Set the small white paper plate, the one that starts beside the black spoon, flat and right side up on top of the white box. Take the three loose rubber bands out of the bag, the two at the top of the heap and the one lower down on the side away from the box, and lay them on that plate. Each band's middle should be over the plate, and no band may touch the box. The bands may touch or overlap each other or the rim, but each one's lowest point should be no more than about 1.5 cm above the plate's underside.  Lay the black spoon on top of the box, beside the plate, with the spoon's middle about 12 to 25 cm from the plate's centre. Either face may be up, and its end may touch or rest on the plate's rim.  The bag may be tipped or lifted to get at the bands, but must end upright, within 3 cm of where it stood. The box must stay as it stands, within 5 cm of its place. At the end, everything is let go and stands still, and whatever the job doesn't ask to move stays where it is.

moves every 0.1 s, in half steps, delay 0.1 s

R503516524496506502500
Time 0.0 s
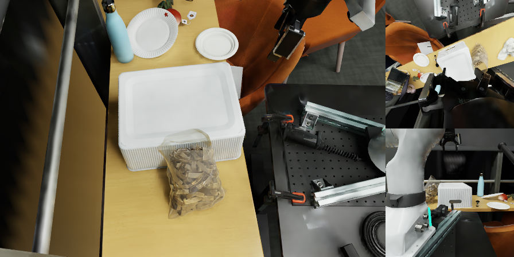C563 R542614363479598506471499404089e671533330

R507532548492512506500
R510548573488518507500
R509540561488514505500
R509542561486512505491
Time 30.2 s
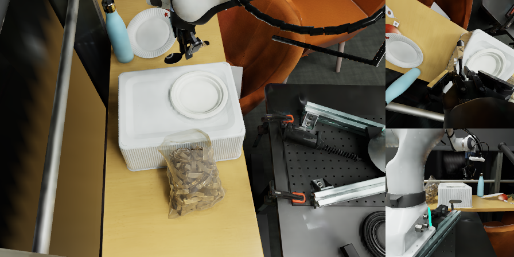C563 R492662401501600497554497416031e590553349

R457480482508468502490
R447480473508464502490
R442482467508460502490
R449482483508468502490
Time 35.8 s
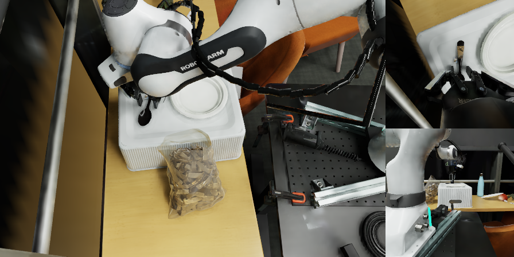C563 R465675364501600500598499481045e576570343

hold
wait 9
R511466489502498504500
R523430475504496506500
R551408449507490512500
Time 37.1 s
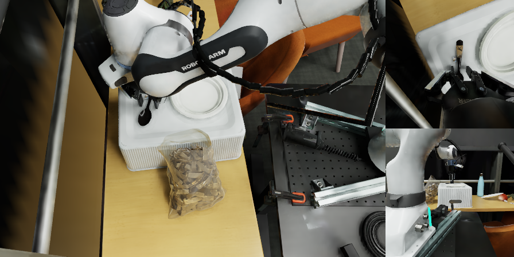C563 R465674364501600500598499481045e576569343

R574398426511486517500
R588426419511486517493
R598454419509486515493
R598478427507488512495
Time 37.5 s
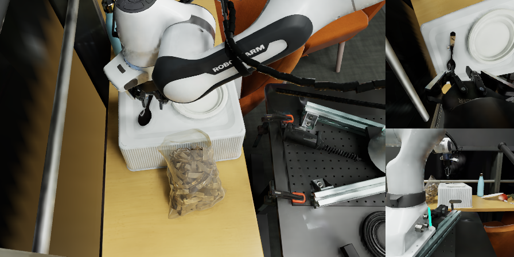C563 R472660353493600505599507488040e588554337

R575494452505492510500
R568498456505492510494
R565498453507492512494
R567496443507492514493
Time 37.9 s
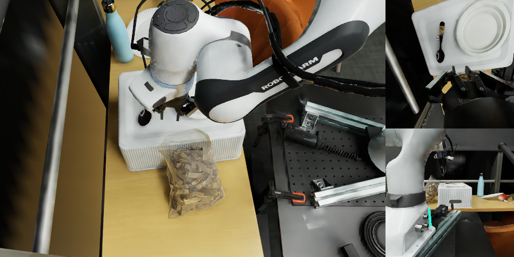C563 R482659345489599507599511493038e598545334

R557494449505492512500
R559490447505492512494
R557490449505492512494
R553490451505492512494
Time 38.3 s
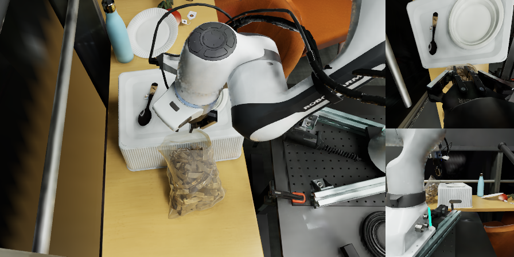C563 R492659335484598510599517499028e607539332

R548490454505494510500
R534490468503496510500
R519500479502496508500
R507508488502498508500
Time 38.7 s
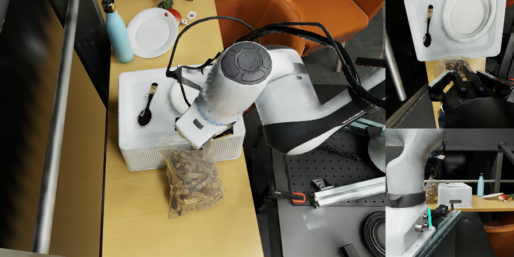C563 R500660329480597512598520503025e613536331

R500516492502498506500
R496516492502498506500
R492514492
R490514491
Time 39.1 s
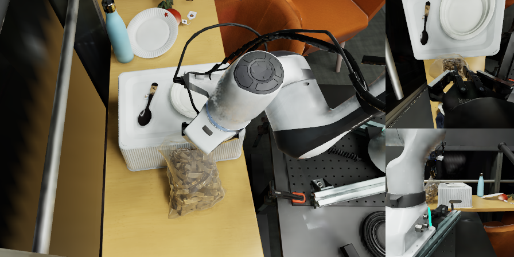C563 R503662327478597513598522504025e614535331

R488514491
R486516491
R484514493500500506500
R482510495
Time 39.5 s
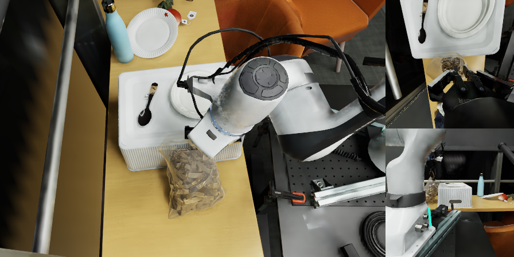C563 R504664326477597513597522505025e614535331

R480506497
R478504499
R478502501
R478502501
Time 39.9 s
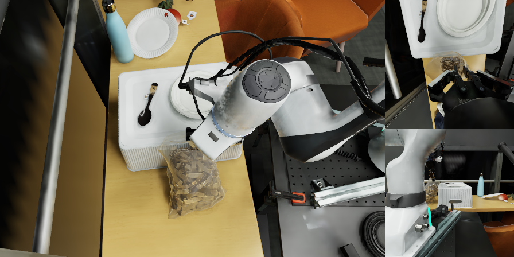C563 R504664326476596513597523505025e614535331

R480504501
R482504503
R486502503
R490500501
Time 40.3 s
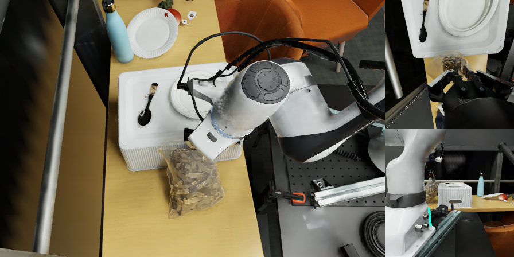C563 R503665325475596512597524505025e613536330

R494500500
hold
hold
hold
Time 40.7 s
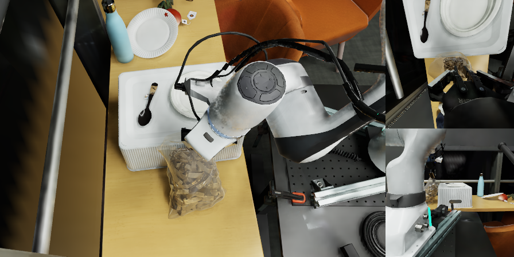C563 R501665326475596513597525505025e612536330

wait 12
R498510502504504496500
R496518502506506492500
R490522499509508490500
R486520499506506494500
R482520499504504496500
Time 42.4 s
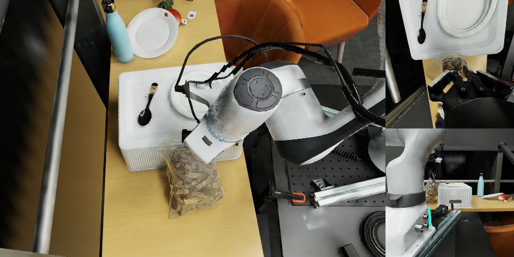C563 R502667326478596516598522503025e611537330

R482522503
R484522505
R484524505
R484522503
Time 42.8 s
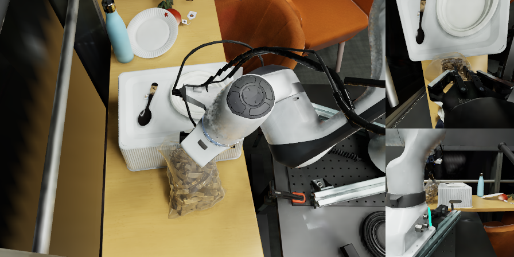C563 R501669326480596517598520502025e608538329

R484518499
R486512499
R486508497
R486504497
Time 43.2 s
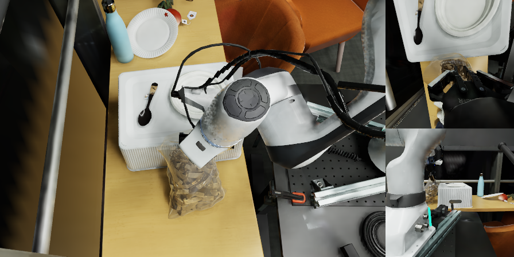C563 R501671327481596518598520502025e607539329

R486504497
R486504497
R488506497
R490506497
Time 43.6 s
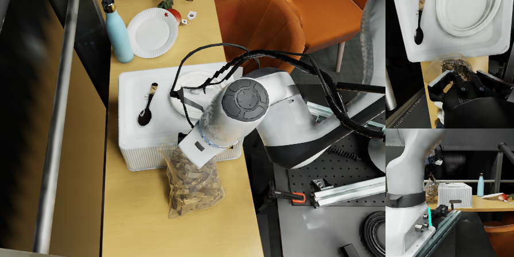C563 R501671326480596518598520502025e607539329

R494504498
hold
hold
hold
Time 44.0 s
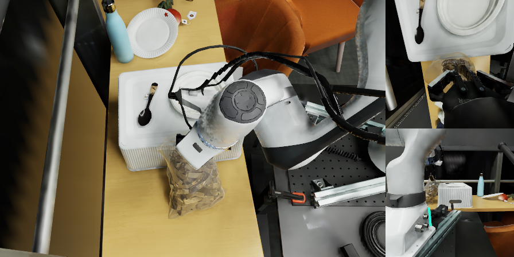C563 R499672326480596518598520502025e605540328

hold
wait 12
R502498500500500500475
R502498500500500500475
R502498500500500500478
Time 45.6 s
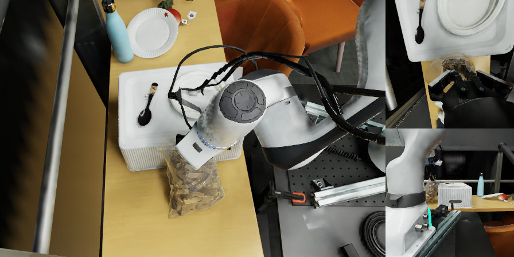C563 R499672326480596518598520502018e605540328

R502498500500500500488
R504498502500502500494
R504498502500502500494
R504498502500500500494
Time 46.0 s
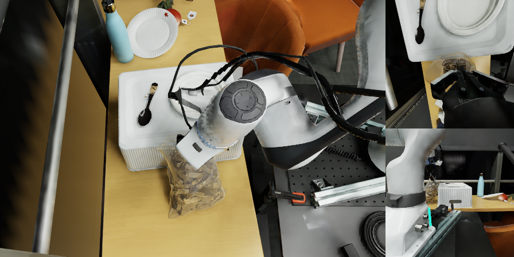C563 R499672326480596518598521501007e605540328

R504500500
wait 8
R488484499
R476468499
R474428499
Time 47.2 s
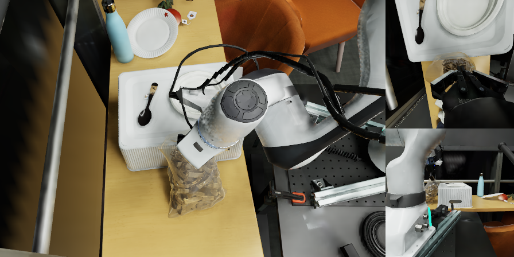C563 R499671326479596518598521501007e606539329

R476394499
R483388511496506494494
R493394522493512490494
R500434546487522483494
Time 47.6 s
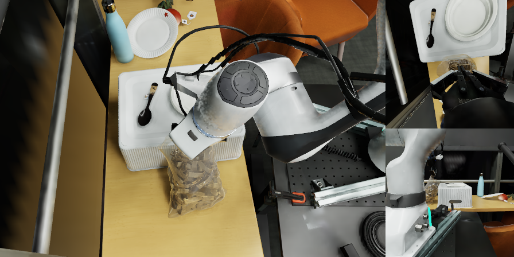C563 R496660328478596519598522500007e610537329

R500470568483530479494
R498498582481536477494
R493512588481538475494
R487514559485526481494
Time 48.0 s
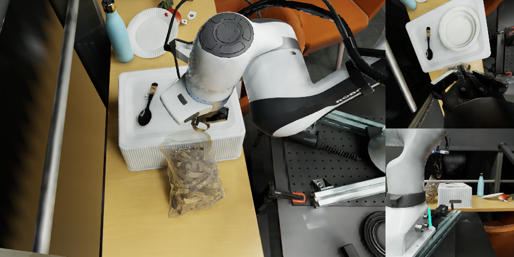C563 R499651339490598516597513481007e614536332

R481518555483526481494
R481520557481530479494
R480516543485522483494
R477516555483526483494
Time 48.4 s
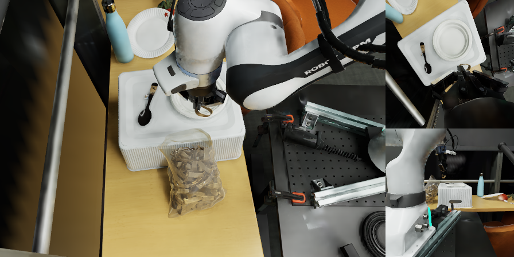C563 R501652349499599512594505467007e610537334

R479516561481530481494
R478514545483524485494
R475516555483528483494
R477518561481532481494
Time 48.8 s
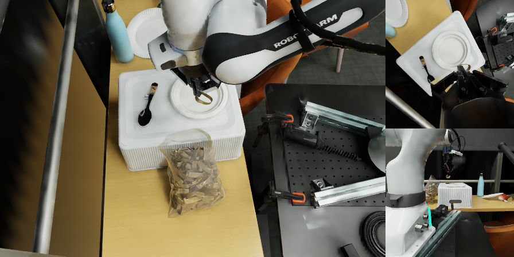C563 R501652359508599507588496453007e605540337

R476516543483526485494
R473520551483530485494
R475526553481534483494
R475542553483530485494
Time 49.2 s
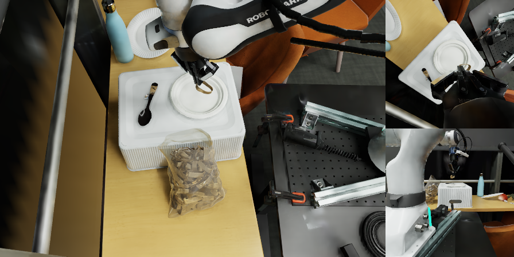C563 R502653370517599499579486441007e599544341

R471556551485524487494
R472558535486516491494
R471558516488510493494
R472552505490506497494
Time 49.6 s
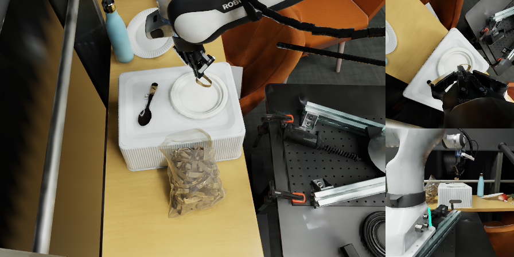C563 R502659379522597493571479433007e593549345

R474546499490504499494
R474540497490504499494
R474536499492504502494
R472534501492502504494
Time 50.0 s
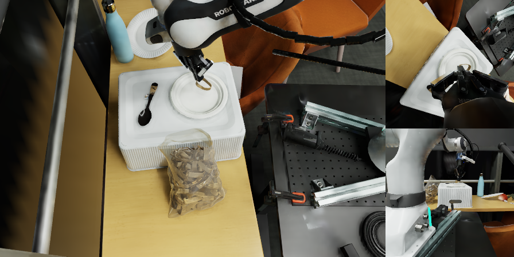C563 R502664380524597493570477432007e590552346

R472534501492502504494
R472534501492502504494
R472534499492502504494
R472530499492502504494
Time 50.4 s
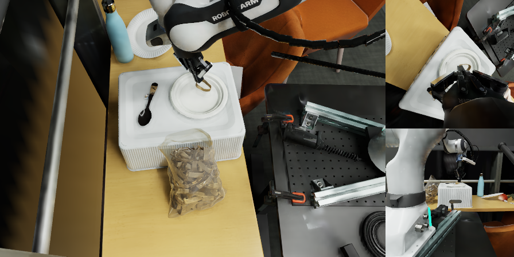C563 R502667381524597493570477432006e589554346

R472524497492502504494
R472520495492502504494
R472516495492502506494
R472516495492502506494
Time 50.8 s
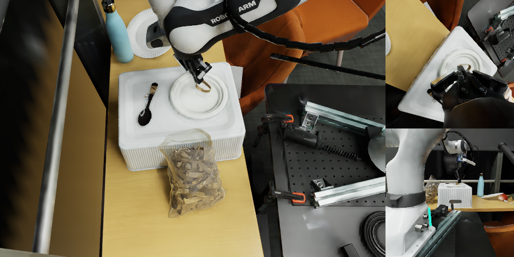C563 R502668381525597493570477432006e588554346

R474516495490502503494
R478514497492500504494
R484512497494498502494
R492506498
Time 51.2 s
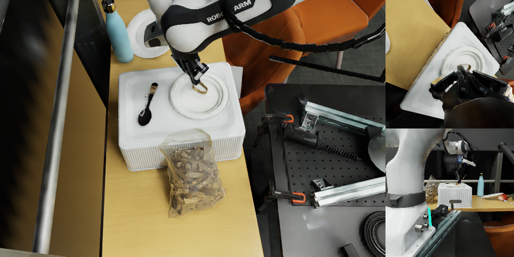C563 R500670381523597490569477431006e587556347

R496500496
R500496496
R504494496
R506496498
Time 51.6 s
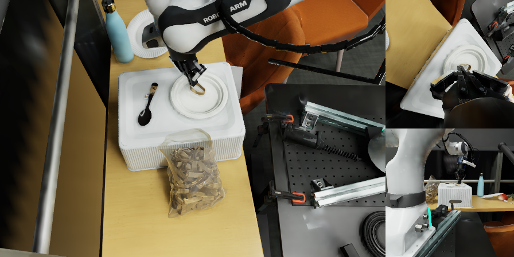C563 R498671381522597489570477432006e586557348

R508496498
R508496498
R506496498
R504496498
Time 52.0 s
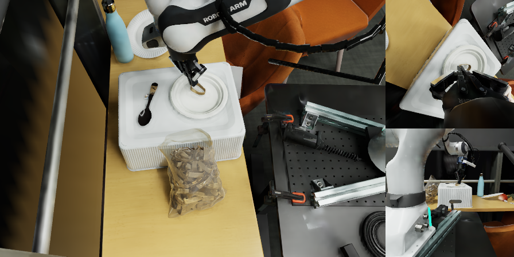C563 R498671380522597489570476432006e586557348

R504496500
R504496500
R502496500
R502496500
R502496500
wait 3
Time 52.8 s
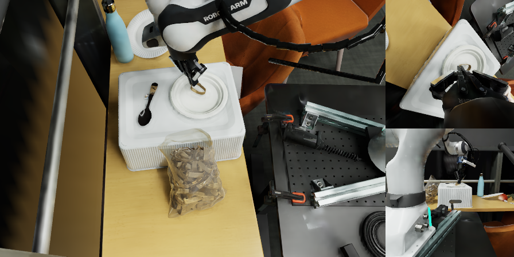C563 R499670380523597489570476432006e586557348

R504502500500500500514
R504502500500500500510
R504502500500500500510
hold
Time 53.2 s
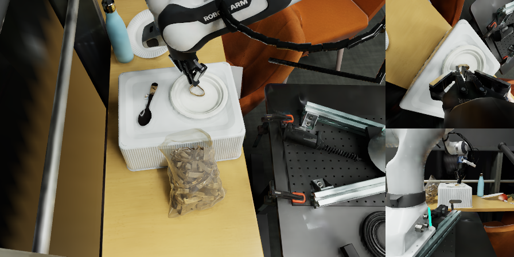C563 R499670380523597489570476432015e586557348

hold
hold
hold
hold
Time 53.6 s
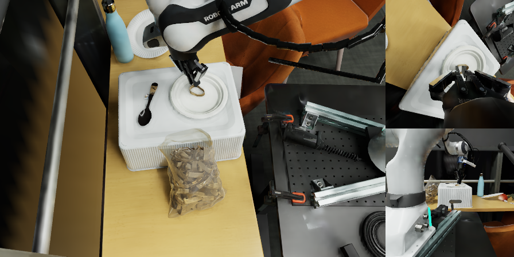C563 R499670380523597489569476432016e587557348

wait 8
R495474482504508502500
R494446464506516504500
R491438437508526504500
R490440415512534507500
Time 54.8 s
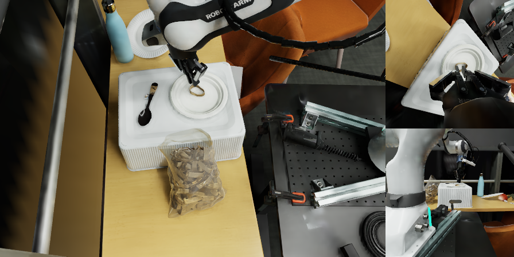C563 R499668380522597489569477431016e587556347

R495454412512536507500
R497472406512536507500
R499484406512538507500
R499490406512538505500
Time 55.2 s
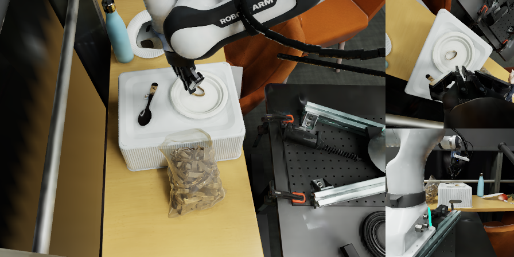C563 R496660365515598491557484420016e593549341

R502494432508530502500
R500496432508530504500
R496498430510532505500
R494498418512534505500
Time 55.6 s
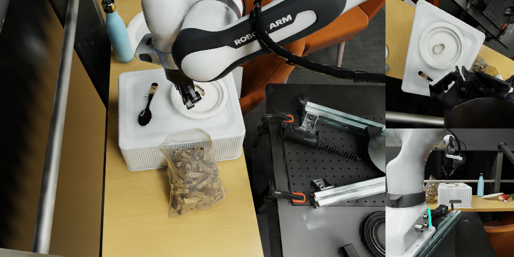C563 R495659354512599492547487413016e596546338

R496498430510528505500
R496498428512528505500
R496498430514530505500
R494498422516534505500
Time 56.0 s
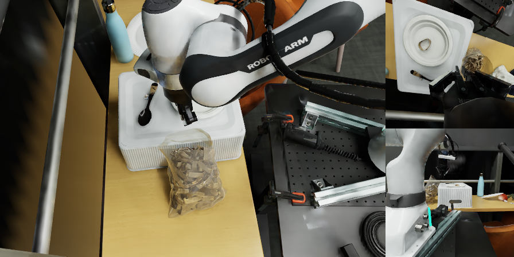C563 R493659341507600494533492406016e598545333

R497498438514528503500
R495506436514528505500
R493514438514530505500
R493518440514532505500
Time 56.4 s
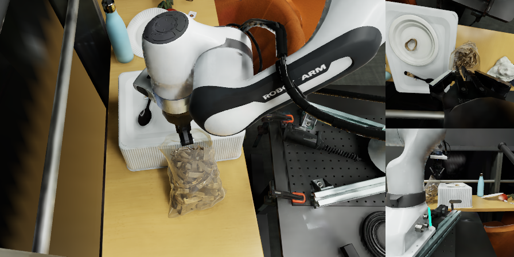C563 R492659330505600497522496403016e599544330

R496532458512524503500
R497542478508514502500
R496548498508508500500
R494548508506506500500
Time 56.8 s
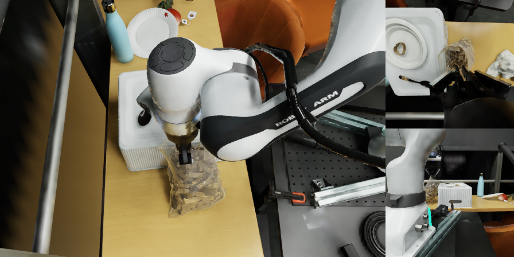C563 R492663321502600499511499401016e599544326

R492542508506506498500
R490536505506506498500
R490532503506504498500
R488530503506504500500
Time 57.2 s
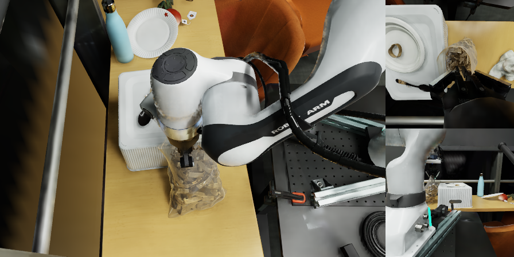C563 R493668321502600500511500401016e597546326

R488530501506504500500
R490528501506504498500
R492524502504504498500
R490518501504504498500
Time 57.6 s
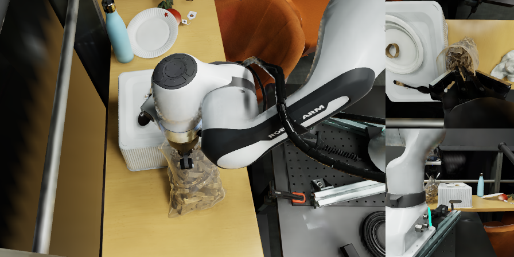C563 R493670322502600500511500401016e596546326

R490514501504504500500
R490510501504504500500
R490510499504504500500
R492510500504504498500
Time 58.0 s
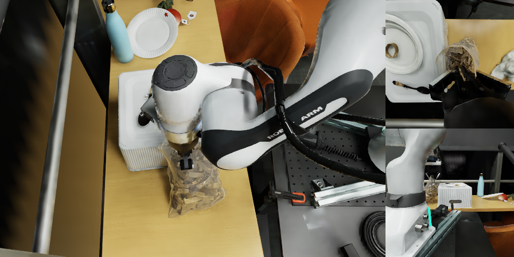C563 R493671322502600500511500401016e596547326

R492510502
R490508501
R490504501
R492500500
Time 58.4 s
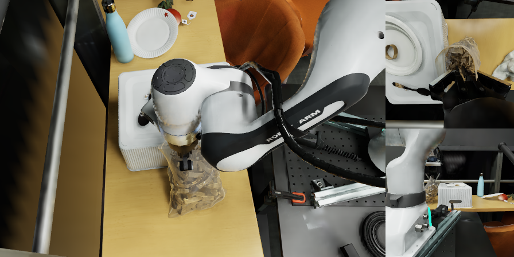C563 R492672322502600501509501400016e595547325

R496498500
hold
hold
R504498500
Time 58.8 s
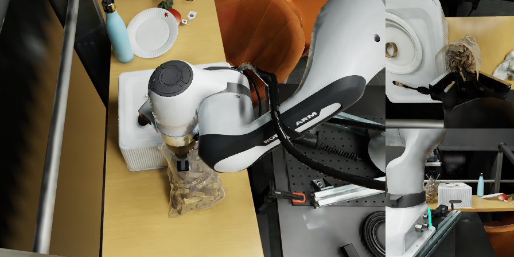C563 R491673322502600502509502400016e594548325

R504498500
R504498500
hold
hold
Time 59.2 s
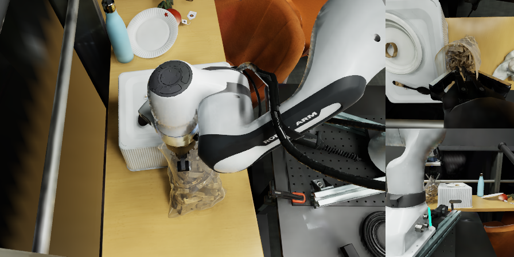C563 R491672322502600502509502400016e594548325

hold
hold
R502512502502506502500
R504520502502510502500
R504528502504510504500
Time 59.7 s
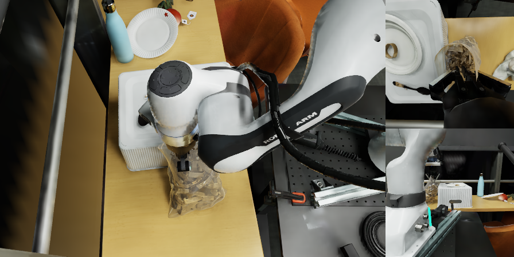C563 R492673321503600502508502400016e594548325

R504526504504508504500
R502524504502504504500
R502524504
R500524506
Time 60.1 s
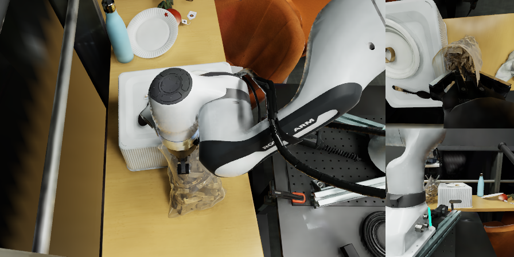C563 R492676321503600503504503400016e593549324

R500526506
R500526504500502506500
R500520504500502506500
R502514504
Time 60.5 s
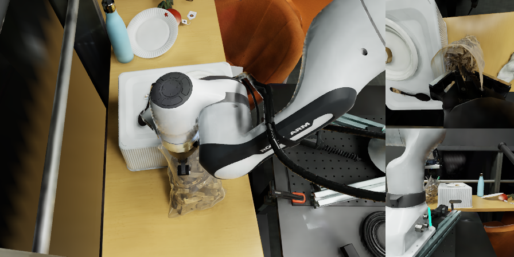C563 R492678321503600504504503400016e592550324

R502508504
R502506504
R502504504
R502504504
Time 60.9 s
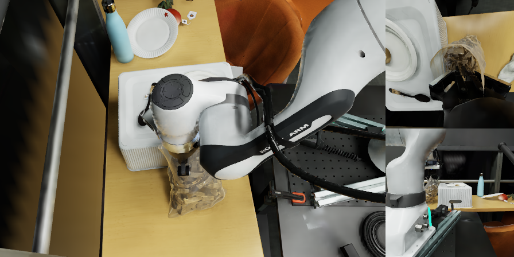C563 R492679322503600504504504400016e591551324

R504504502
R504502500
R504498498
R502496498
